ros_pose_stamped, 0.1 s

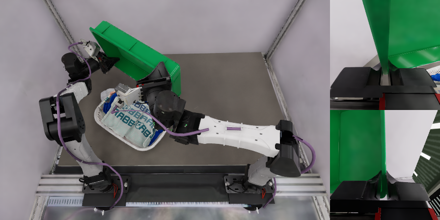R 292 53 422, 96 26 8, -6 -8 100, 12. L 518 271 245, 63 -77 4, -77 -63 -11, 11. Camera -110 18 860, 49 3 -87, 0 -100 -4
right_pose: {position: {x: 0.2922, y: 0.0526, z: 0.4218}, orientation: {x: 0.429, y: 0.527, z: 0.595, w: 0.429}}
right_gripper: {position: 0.0123}
left_pose: {position: {x: 0.5181, y: 0.2714, z: 0.2453}, orientation: {x: 0.608, y: -0.332, z: 0.668, w: 0.271}}
left_gripper: {position: 0.0109}

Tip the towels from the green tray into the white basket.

right_pose: {position: {x: 0.3212, y: 0.0230, z: 0.4200}, orientation: {x: 0.492, y: 0.513, z: 0.593, w: 0.379}}
right_gripper: {position: 0.0000}
left_pose: {position: {x: 0.5318, y: 0.2617, z: 0.2511}, orientation: {x: 0.636, y: -0.348, z: 0.639, w: 0.257}}
left_gripper: {position: 0.0000}
